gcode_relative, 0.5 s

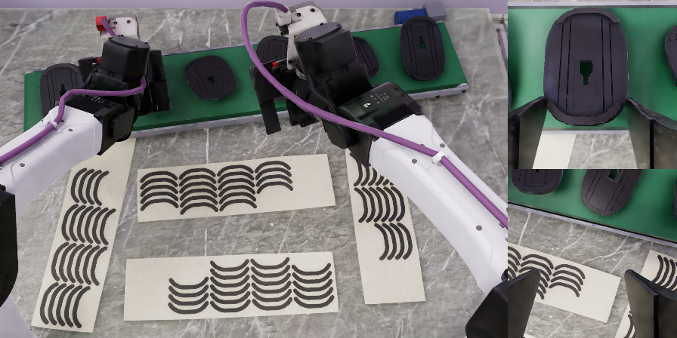R 411 -70 186, 66 30 -69, 41 -91 0, 85. L 472 203 87, 74 14 -66, 18 -98 0, 77. Camera 2 -5 863, 39 -1 -92, 3 -100 2

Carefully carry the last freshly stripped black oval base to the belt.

T1 G91 G1 X0.0 Y0.0 Z0.0 A0.0 B0.0 C0.0 S86.0
T2 G91 G1 X-2.5 Y-0.2 Z-11.0 A0.3 B1.3 C0.0 S65.0
